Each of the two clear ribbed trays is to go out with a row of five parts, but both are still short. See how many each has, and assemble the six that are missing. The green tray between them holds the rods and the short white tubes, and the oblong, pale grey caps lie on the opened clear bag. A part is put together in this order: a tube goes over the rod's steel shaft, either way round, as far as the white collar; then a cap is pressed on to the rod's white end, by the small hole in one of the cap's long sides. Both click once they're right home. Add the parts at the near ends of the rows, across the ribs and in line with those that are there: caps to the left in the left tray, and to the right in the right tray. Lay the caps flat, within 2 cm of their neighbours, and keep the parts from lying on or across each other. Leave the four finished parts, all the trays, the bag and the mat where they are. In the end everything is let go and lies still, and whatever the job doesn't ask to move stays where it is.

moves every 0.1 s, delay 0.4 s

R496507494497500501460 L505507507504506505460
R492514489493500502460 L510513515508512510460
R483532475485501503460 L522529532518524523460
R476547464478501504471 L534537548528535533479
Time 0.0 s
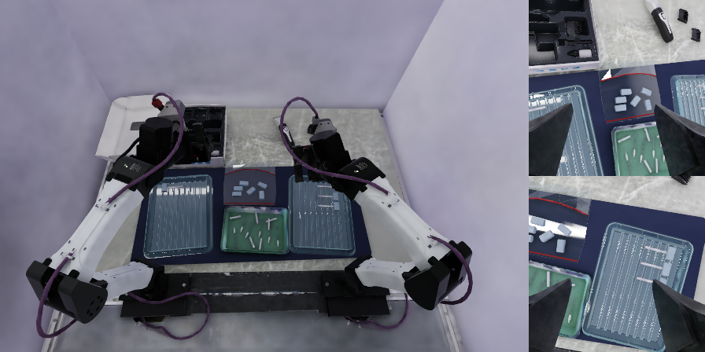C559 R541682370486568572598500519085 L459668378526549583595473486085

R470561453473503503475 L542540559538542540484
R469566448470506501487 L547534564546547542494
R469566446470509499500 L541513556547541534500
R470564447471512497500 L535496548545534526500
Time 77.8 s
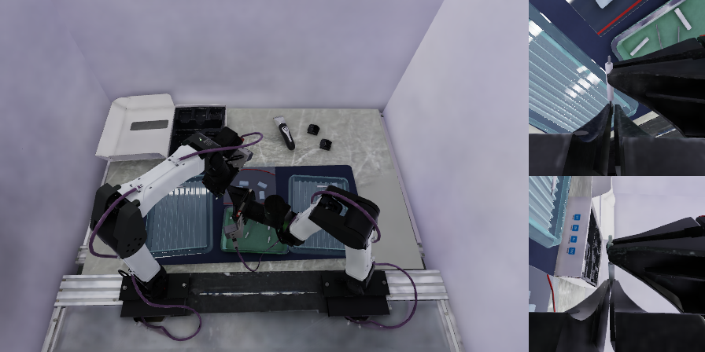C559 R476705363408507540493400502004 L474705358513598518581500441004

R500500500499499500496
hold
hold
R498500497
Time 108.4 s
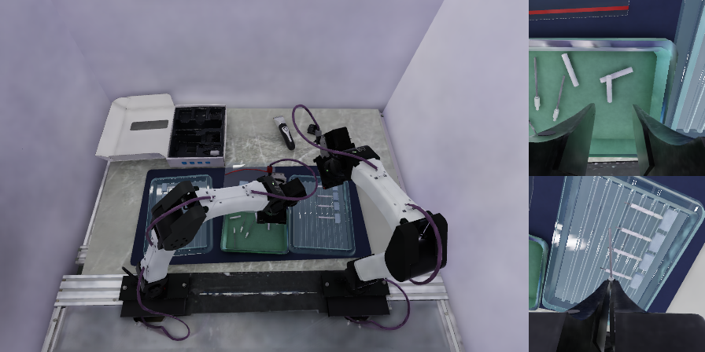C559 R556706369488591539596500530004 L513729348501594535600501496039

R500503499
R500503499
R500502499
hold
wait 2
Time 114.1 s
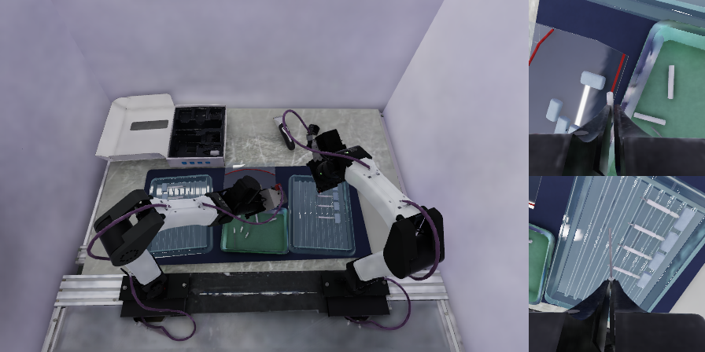C559 R546710364486594530590500543004 L506725363562562548522545413004

R492491497497497498497 L527441514566526495497
R499490499 L529439504558521493497
R500489500 L528440495543516491497
R500490500 L525446490530512491497
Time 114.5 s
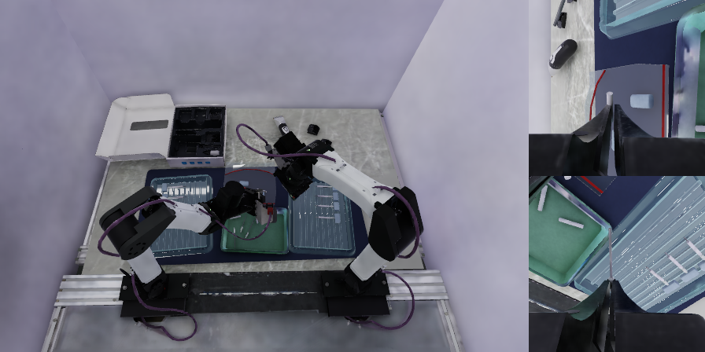C559 R528709358485597517578501563004 L508721372578537551495585447004

R499490501 L520457490519509492497
R499490502 L516466491513508493496
R499491502 L511471494510506493497
R500495500 L509474496508505494497
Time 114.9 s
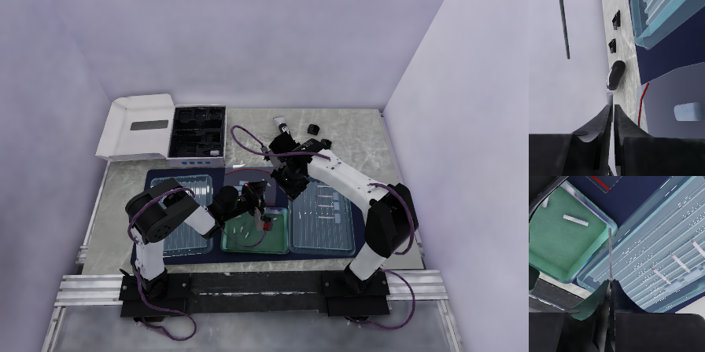C559 R528709358486598516578501563004 L512715374584518551489598484004

L509475496507505494496
L509476496507505494497
L509478496506505494497
L508480497505504495497
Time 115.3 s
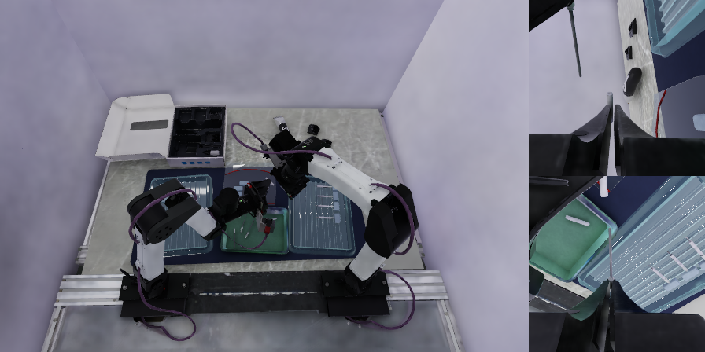C559 R528706358486597517578501563004 L514712373585514550490599490004

L506485498503503497496
L504489500502502498497
L503491501
L502493502
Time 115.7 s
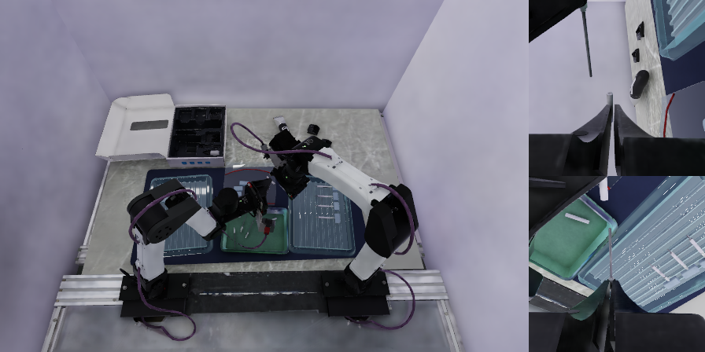C559 R528707358486598516578501563004 L515709372587510548493600494004

L501497503
L500499502
hold
L499502501
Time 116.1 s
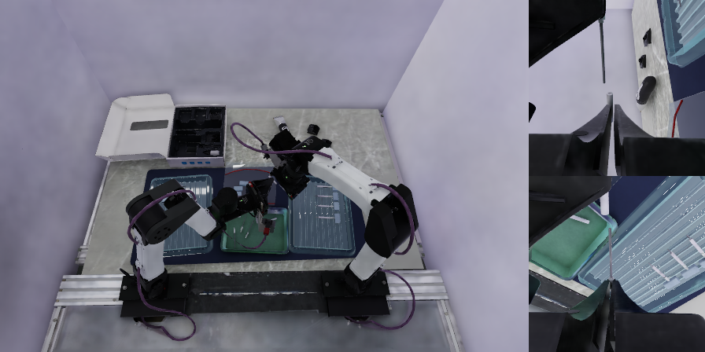C559 R528707358486598516578501563004 L516707372588507546494600496004

L499502501
L499503501
L499503501
L499503501
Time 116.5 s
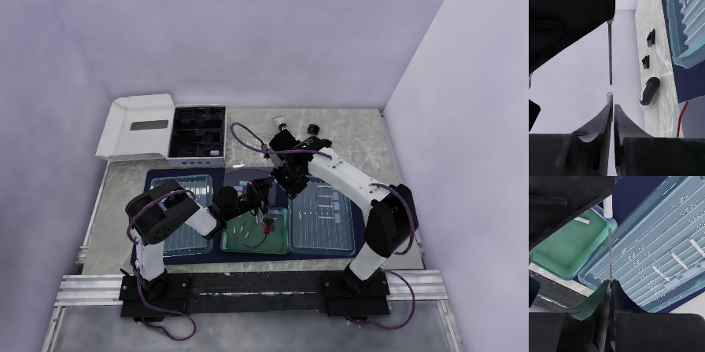C559 R528707358486598516578501563004 L517706372588507546495600496004

L499503501
L499503501
L499502501
L499502501
L499502500
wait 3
R501500501501497499497 L500500499501500500497
R501500502501494499496 L501499498502500501497
R501500501501494499497 L503500497502501501497
R501500501501495499497 L504500495
R501500501501496499497 L506500493502502501497
L507500491501503501497
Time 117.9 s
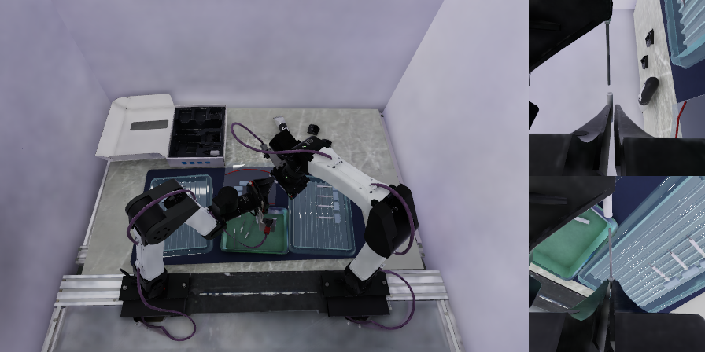C559 R528707358486598516577500564004 L516706372588507546494600496004

L507500491501503500497
L507500491501503500497
L504500495
L500500500501500500497
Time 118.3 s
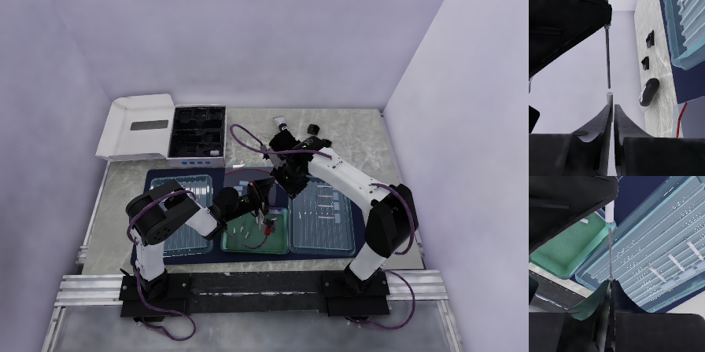C559 R528707358486598516575500566004 L518706371589507545494600497004

L499500501
L499500501
hold
hold
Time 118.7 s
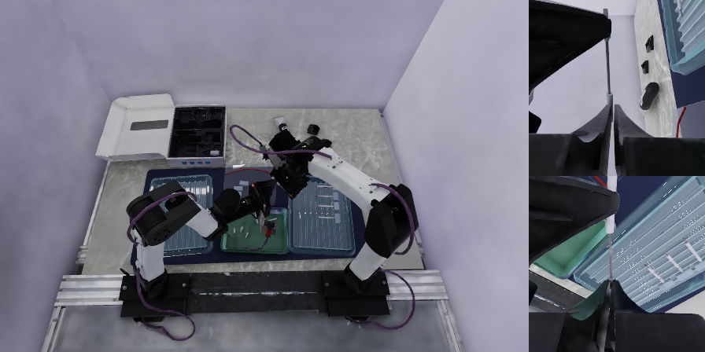C559 R528707358486598516574499567004 L518706370589507544493600497004

R500501499499503500497 L502500498500500499497
R499500499499505501497 L503500497498500499497
R499500499499505501497 L504500496
R499500499499506501496 L505500495497500498497
R499500499499505501497 L507500492497500498496
R499500499499504501497 L510500489498500498497
R499500499499504501497 L513500485
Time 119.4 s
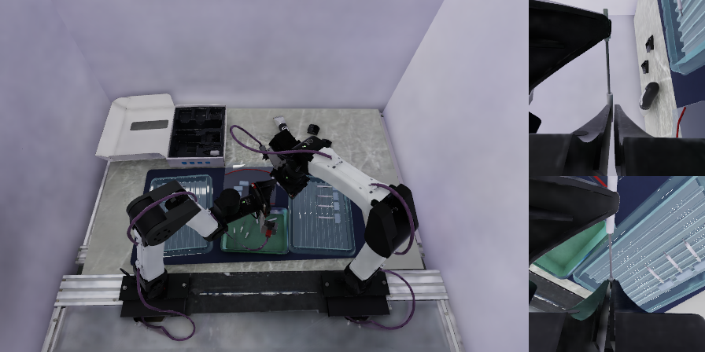C559 R528707358486598516574500567004 L519706369589507544493600497004

R499500499500503501497 L515500483
L515500483
L515500483
L515500483
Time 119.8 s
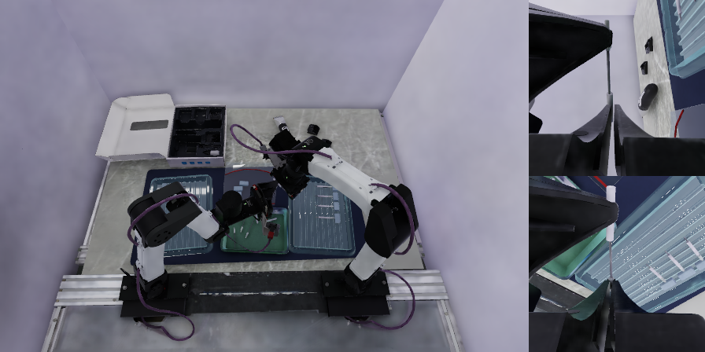C559 R528707358486598516576500565004 L521706367589507545494600496004

L515500484
L514500486
L512500488
L510500491
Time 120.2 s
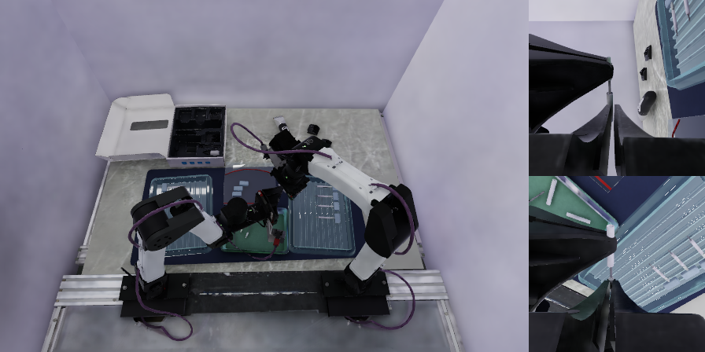C559 R528706358485598516577501564004 L525706362589507545494600496004

L510501491499503498497
L506501495499503499497
R500501502 L502501500500503500497
R500501502 L502501500
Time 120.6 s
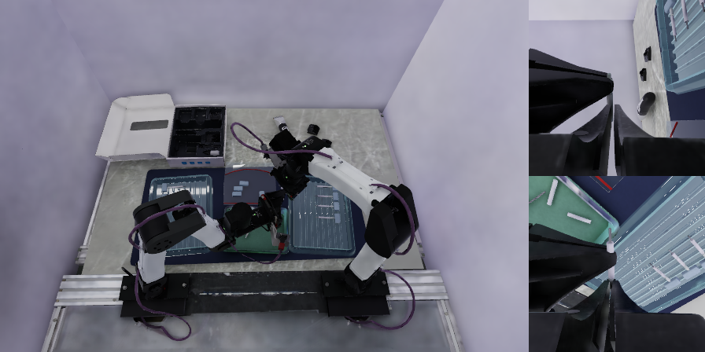C559 R528706358485598516577501564004 L526706360587507548494600496004

R500501502 L503501499
L504501497500503500497
L505501496500504500497
L505501496500504500497
L504501497500503500497
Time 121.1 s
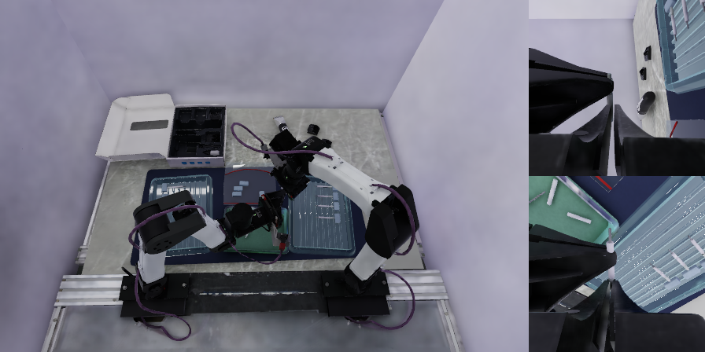C559 R528706358485597516577501564004 L526706360587507548494600496004

L505501496500503500497
L504501496
L503501498
L502500498
L502501498
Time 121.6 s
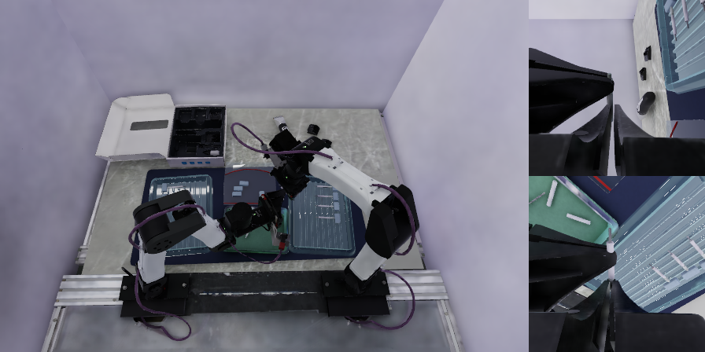C559 R528706358485597517577501563004 L526706361588507548494600496004

L502500498
L502501498
L502500498
L501500498
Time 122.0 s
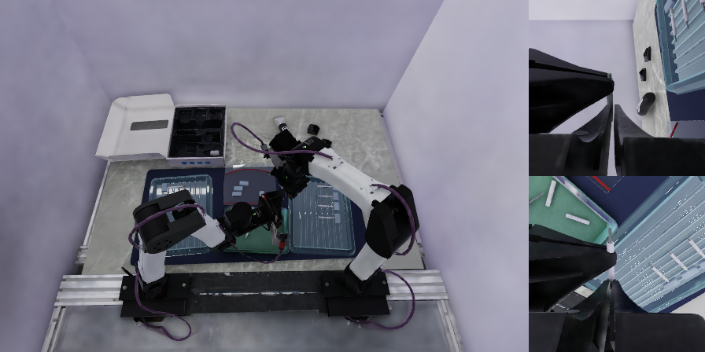C559 R528706358485597517577501563004 L526706361588507547494600496004

L501500498
L501500498
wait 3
R500500498499500500515 L497500503
R502500496499500500515 L494500507
R502496495499500500513 L494500507
R503493493 L492500509
R503484491 L490500511
R504476491498498501500 L487500514501496500497
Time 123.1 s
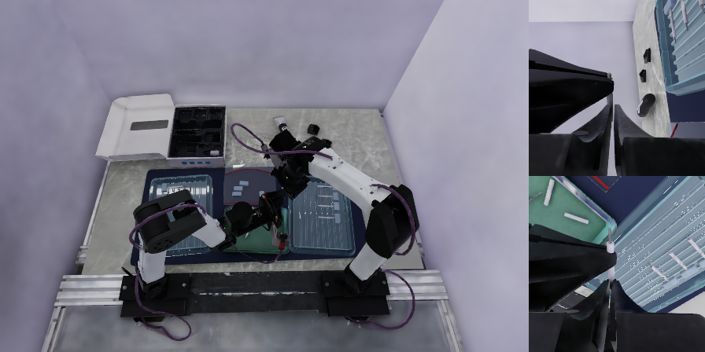C559 R528706358487597518577499563017 L527706360589507545494600496004

R504476491 L480500523500495500497
R503478491 L472501532500494500497
R504485489497498501500 L458499539493489501497
R505487489497499500500 L448497540487485501496
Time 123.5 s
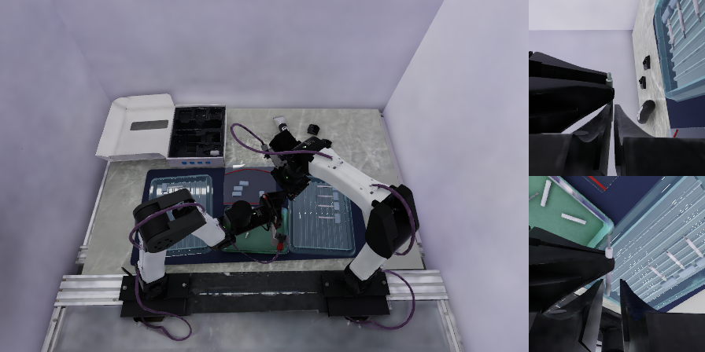C559 R529706358487598518577499563018 L527706359591507541494600496004

R504487490 L433492539475478501497
R503487490 L422490538465472500497
R502495498497489500500 L412495538457466499497
R502504506497479499500 L407508538450463500497
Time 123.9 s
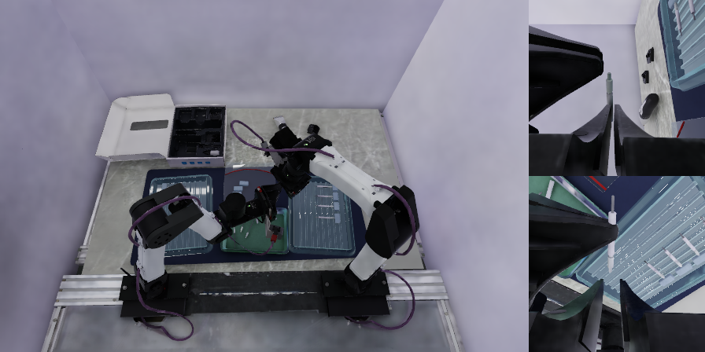C559 R529704359487597518577498564018 L520705368589507544495600494004

R495528520497464497500 L406518538447459499497
R489549532496453495500 L404520537446457498497
R469563537496449496500 L401521532447454495496
R452564539498448498500 L400520527448453493496
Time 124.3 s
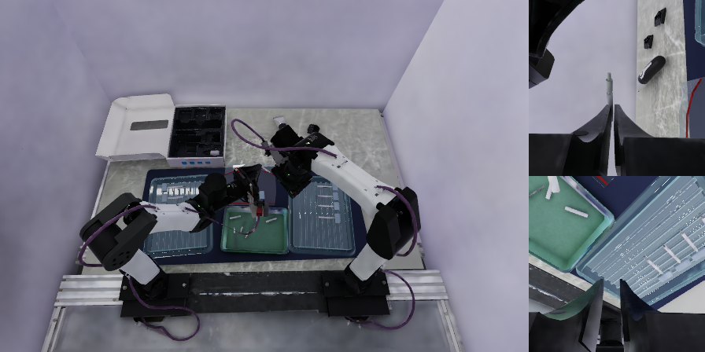C559 R529701358485597517573499569018 L500691379579514559506595469004

R438554537500452503500 L402517522451453491497
R430546533502454505500 L406515518454453490497
R439536523501463505500 L422521509460460492497
R455530515500472503500 L437525499466466494497
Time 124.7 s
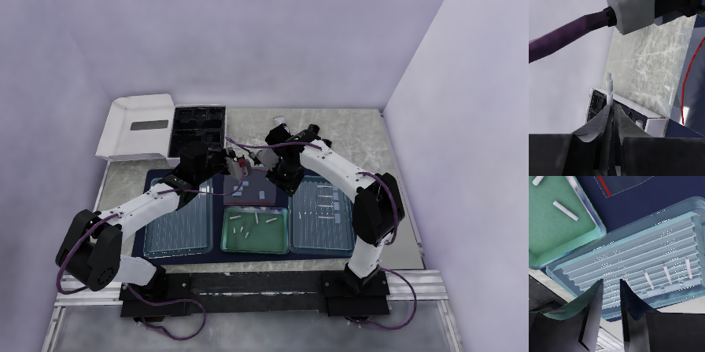C559 R525715366487599504539502592018 L476687393557536574531574440004

R476521507499483502500 L458526489475477498497
R488514502498491501500 L471521487483484500497
R495511499498495500500 L478515489489488502497
R496510498497497500500 L478510493493489503497
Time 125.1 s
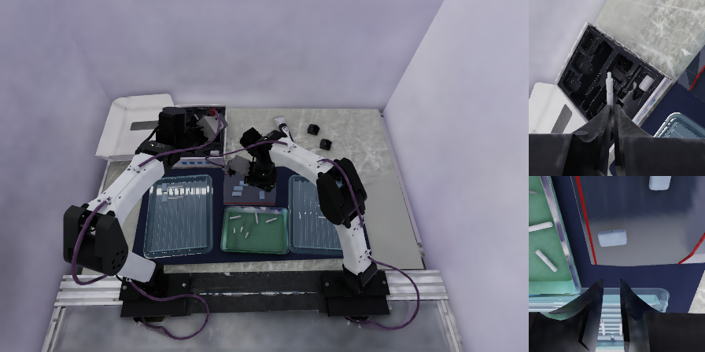C559 R506726375482598500500500600018 L455684403537554575561547436004

R498512498497498500500 L479508495495490503497
R498512497497499500500 L479506497496491504497
R499512496497500499500 L481505498497492504497
R499510497 L486503498498494503497
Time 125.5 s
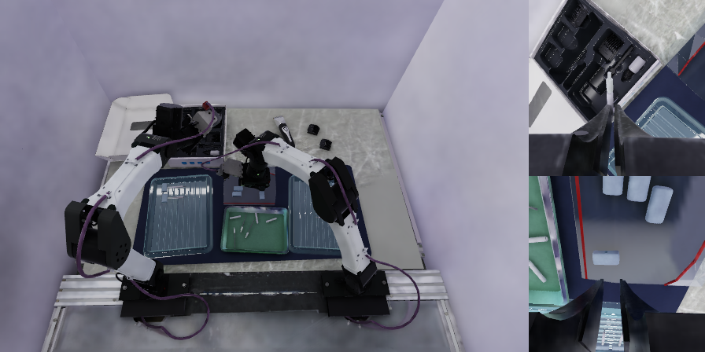C559 R504727376481598500493499600018 L454688400535562571566538435004

R500506499 L493500499499496502497
R500502500 L497498500
L500497501
L501498501
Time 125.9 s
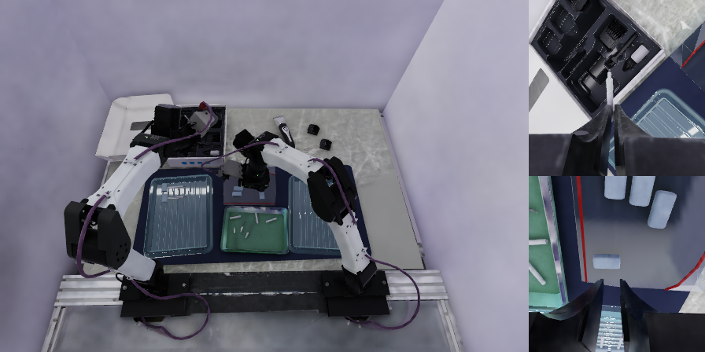C559 R504729376482598497492501600018 L449690399528565571569537438004

hold
L502500500
L502500500
hold
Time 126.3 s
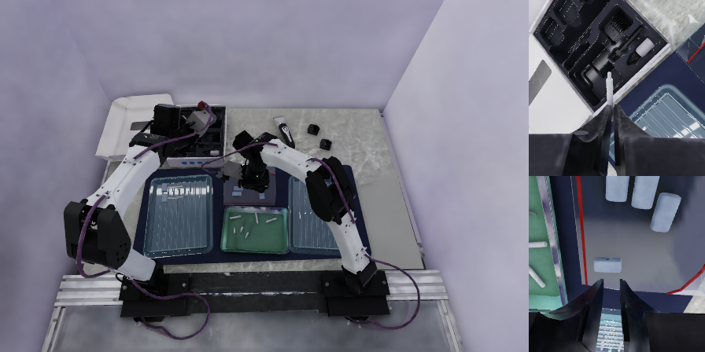C559 R504730376482598497492502600018 L448689399526566571570538440004

L502500500
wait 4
R501502499500500500532
R502504498500501500532
R503508496500501500523
R504511494499502500500
R503511495
R501509497501502501500
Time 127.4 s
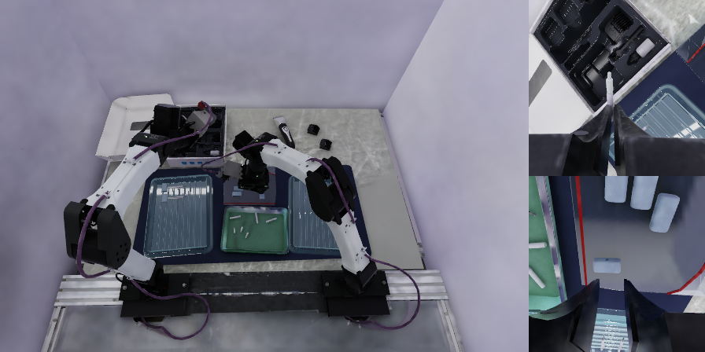C559 R503730376481598497492501600049 L448689399526566571570538440004

R499509499
R499510500
R498507501
R498507501
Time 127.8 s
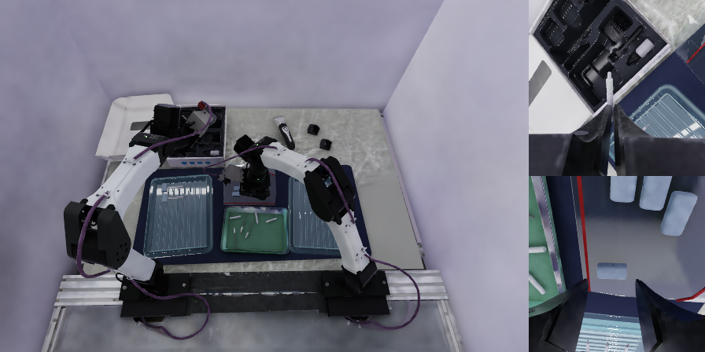C559 R505735374483598496494503600050 L448689399526566571570538439004

R499505500
R500504499
R501503498
R501503498
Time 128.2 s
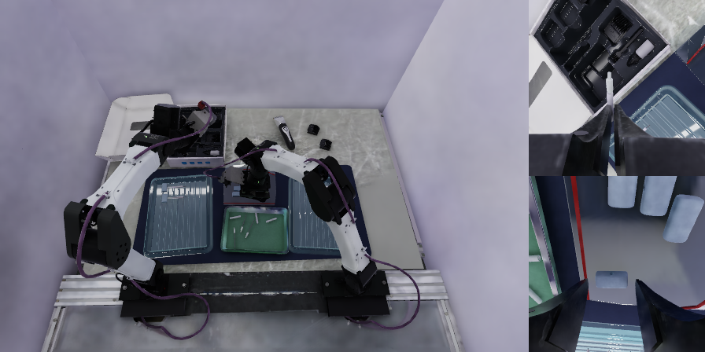C559 R505737375481598497495502600050 L448689399526565571570538439004

R501502498
hold
hold
R500501499500500500460
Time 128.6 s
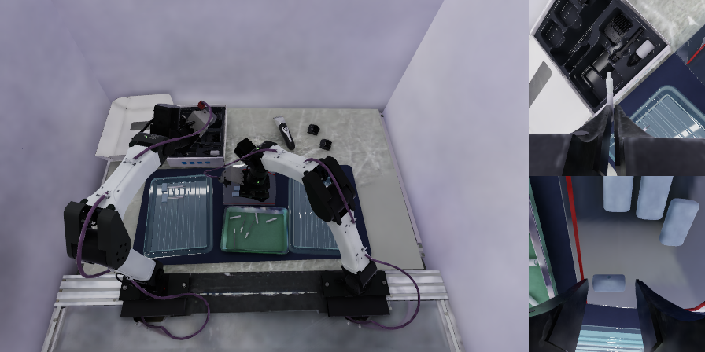C559 R504738375481598497495502600050 L448689399526565571570538439004

R500501499500500500460
R500500499500500500461
R500500499500500500470
R500500499500500500470
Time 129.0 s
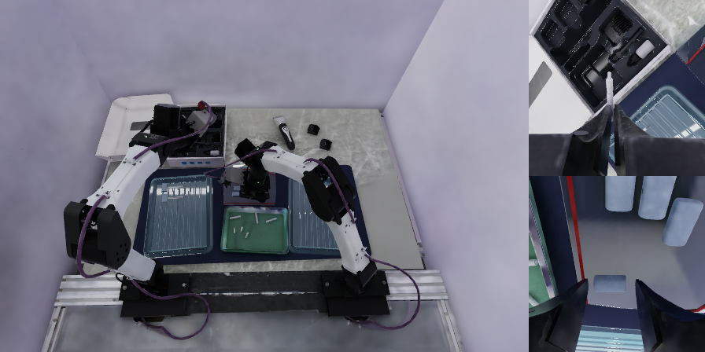C559 R504738375481598497495502600039 L448689399526565571570538439004

R500500499500500500470
hold
hold
R500495499
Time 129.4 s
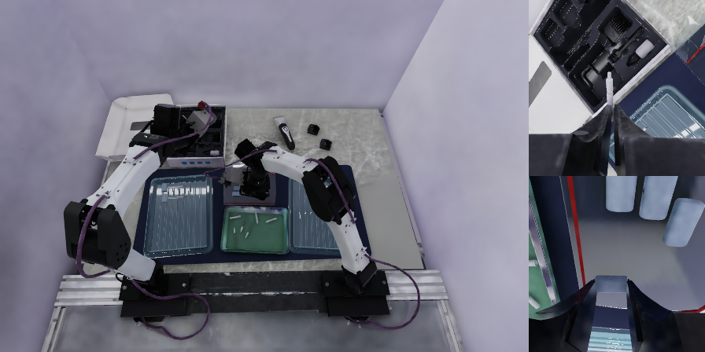C559 R504738374481598497495502600031 L448689399526565571570538439004

R500490499
R503478499500502499490
R505467499500503499490
R518455497500512499490 L509502497504506502497
R530444498502520500490 L519505494508511504497
R544438497503532500490 L541510487519524508497
R558441494503541499490 L561507483529535511497
R554449490501551497490 L576504482540542513497
R541455486500556497490 L583497486547545513497
R518461487499553498490 L586493490553544511497
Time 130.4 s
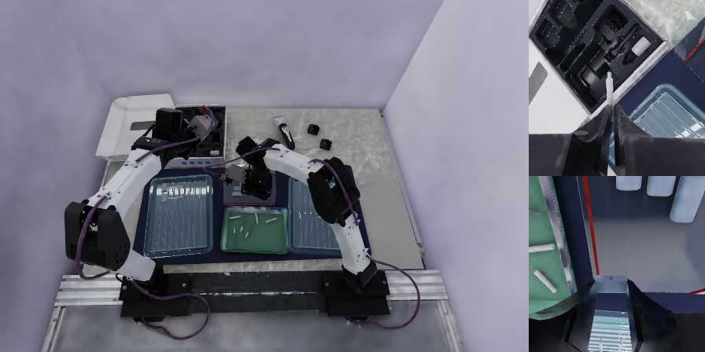C559 R509728372480598499508503600031 L452695396529565570564541435004

R505466489499549499490 L587489491557542509497
R500474495499536498490 L587489491559539506497
R496477503502525499490 L586489488560537504497
R498482507503515499490 L575481485554531499497
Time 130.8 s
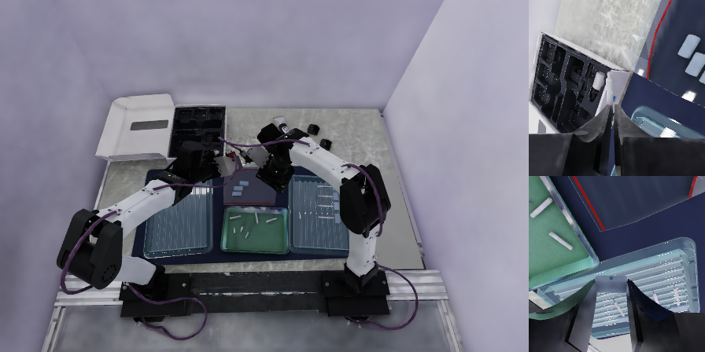C559 R521713369482598509553502585031 L475705386553550568525568431004

R501488507503509498490 L566471483548526495497
R503491506502505498490 L545462485536518492497
R502491507503503498490 L530463488525512492497
R502491508503502498490 L516470495516506494497
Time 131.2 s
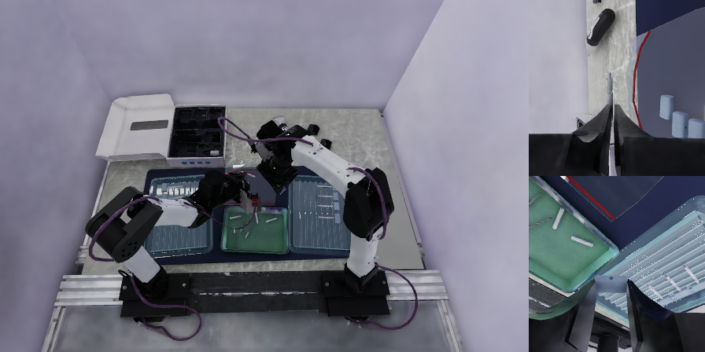C559 R519709366486598512575503566031 L500715380576529558493592463004

R502491508503502498490 L510480499510503496497
R502492507503501499490 L507489500505501498497
R502497505 L506494501503501498496
R503501502 L505496501
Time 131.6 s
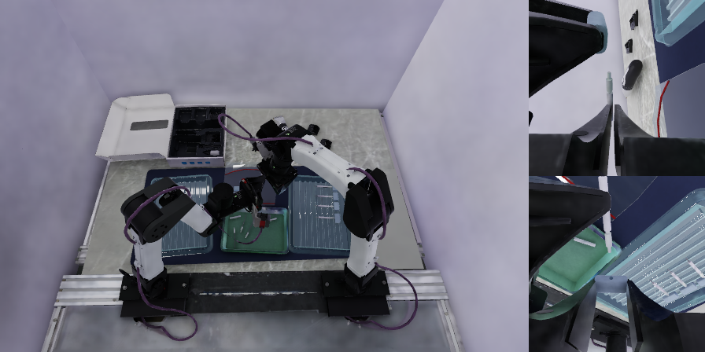C559 R520709366487598512577503563031 L511709376586511550494599489004

R502502501 L505496501
L504497501
L504497502
L503497502
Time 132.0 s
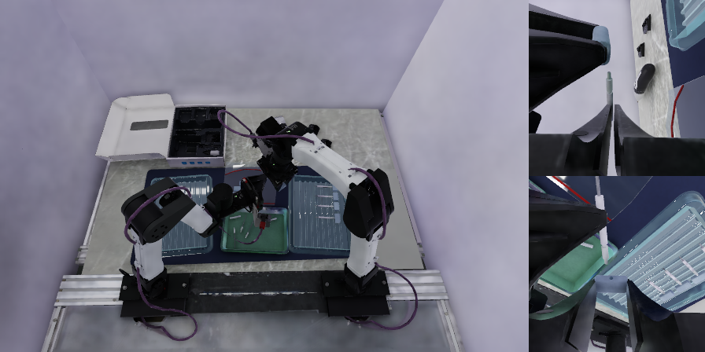C559 R520706368488598515578500563031 L511707376586508550495600493004

L502497502
hold
hold
hold
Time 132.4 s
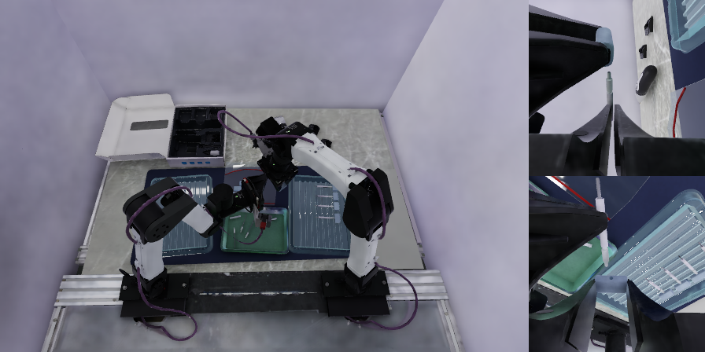C559 R520706368488598514578500563031 L512706376587507549496600494004

L501500500
L503500499
L505500497500501500497
L505501495
L504502495500501501497
L504502495500501501497
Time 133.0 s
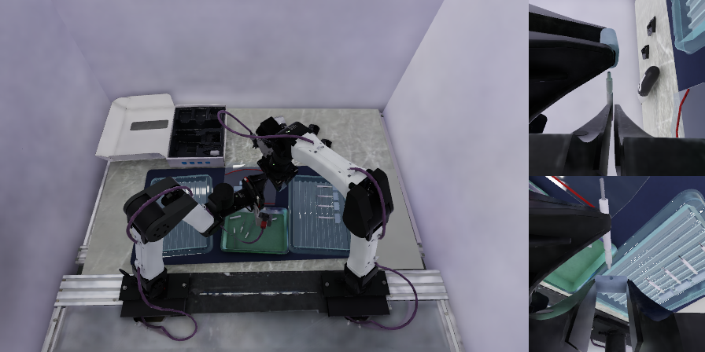C559 R520707368488598514578500563031 L513706376587506549496600494004

L505502494499502501497
L507502491499503501497
L511502486499504500497
L514501483499505500497
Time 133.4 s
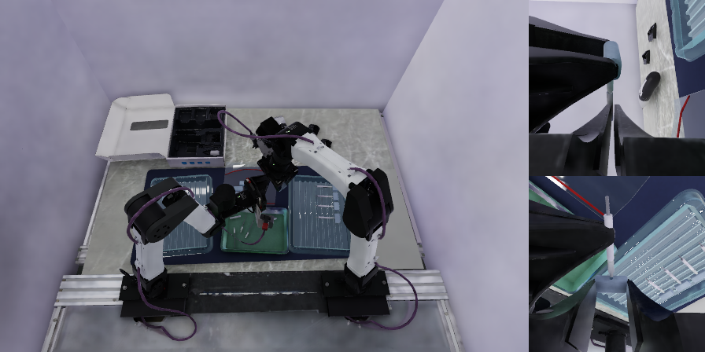C559 R520707368488598514578500563031 L514706374588506548496600495004

R498500502 L513501484499505500497
R497500503 L510501487499505500497
R496500505 L504501494499503500497
R495500505 L500501499499501500497
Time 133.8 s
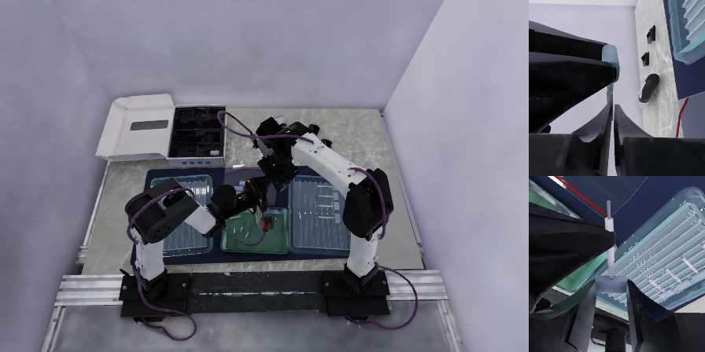C559 R521707367489598514578500563031 L516706372588506546496600495004

R496500505
R496500505
R496500504 L501501498
R497500503 L502501497
R497500502 L502501497
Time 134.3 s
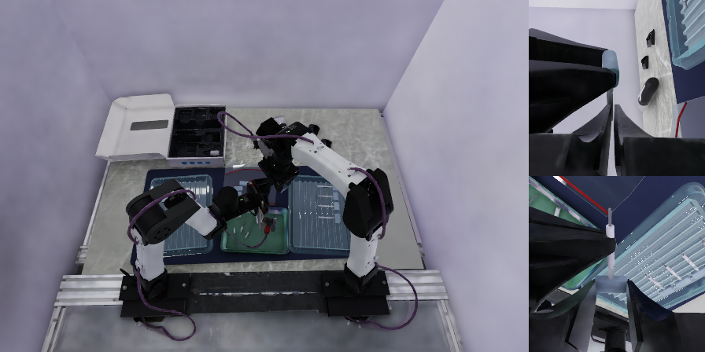C559 R521707367490599513578500563031 L516706372588506547496600495004

R498500502 L502501496
R498500502 L502501496
R498500502 L502501496
R498500502 L502501496
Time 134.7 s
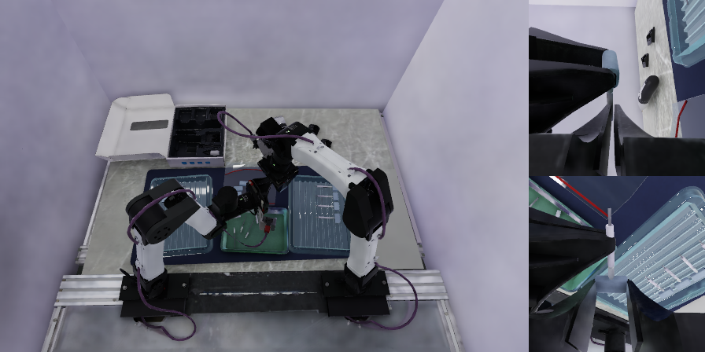C559 R521707367489598514578500563031 L516706373588506547496600494004

R498500502 L502501496
R498500502 L502501496
R499500502 L502501497
R499500502 L502500497
R499500502 L502500497
R498499501 L502500497
R499500501 L502500497
L502500497
L502500497
R502500497 L495500506500502500517
R506500492 L488500514500502500517
R506499493 L485499513500502500514
R511498487497501498490 L482496513502498500500
R515495481495500497490 L475495508502494501500
R520495475494500495490 L468497505501492504500
R531499466493497494490 L461502497496491513500
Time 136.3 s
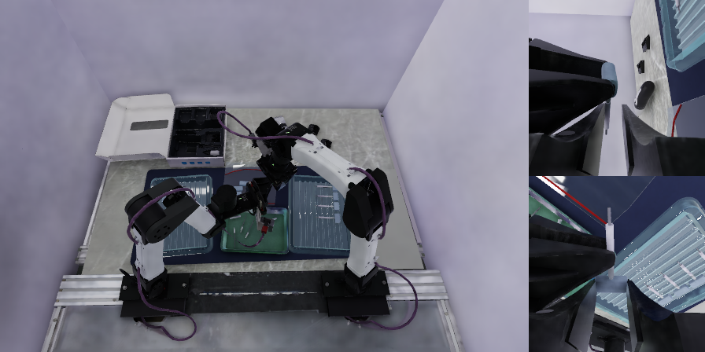C559 R519708370486597518577500563031 L516707372591508540495600492019

R542502458493494493490 L459508495493490522500
R558509451492484491490 L457521491488490534500
R569514450492477489490 L455541486483491544500
R577522451492469489490 L454561481478493554500
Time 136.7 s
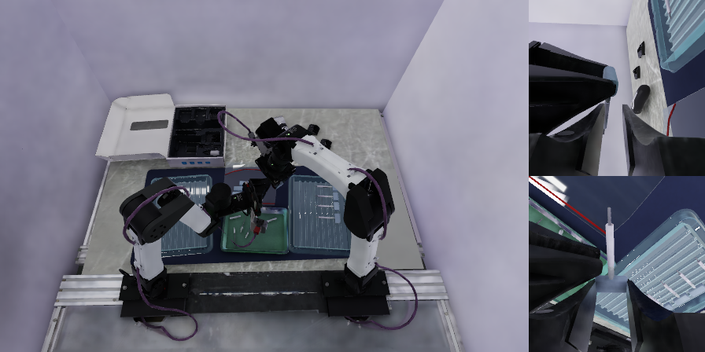C559 R518709370484597520577500563031 L513706368593510535493599491019

R579527451491464489490 L452566480477495559500
R579530451491460490490 L449566475478498562500
R577530451491457492490 L443563471480502564500
R572529452491457494490 L439559467482506565500
